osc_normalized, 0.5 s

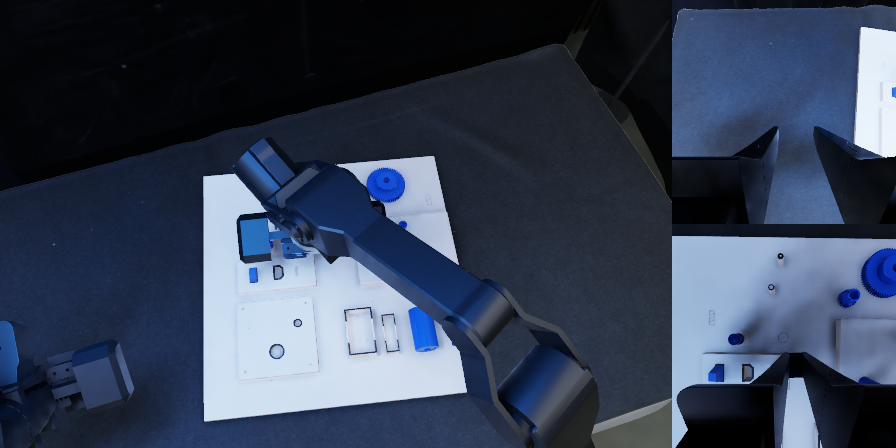R 471 -58 68, 33 -6 -94, -19 -98 0, 9. L 362 267 157, 56 0 -83, 0 -100 0, 32. Camera 150 11 771, 42 -14 -90, -30 -95 0

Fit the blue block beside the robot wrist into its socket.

[-0.055, 0.314, -0.116, -0.001, 0.033, -0.007, 0.94, 0.000, 0.000, 0.000, 0.000, 0.000, 0.000, 0.26]
